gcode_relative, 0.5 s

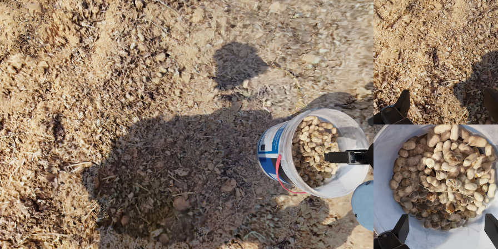R 446 -494 295, -1 0 -100, 0 -100 0, 88. L 372 338 461, 46 -1 -89, 1 -100 2, 88. Camera 456 7 868, 13 -14 -98, -2 -99 14

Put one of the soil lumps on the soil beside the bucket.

T1 G91 G1 X-2.1 Y7.0 Z-22.8 A0.0 B-0.1 C-2.2 S30.5
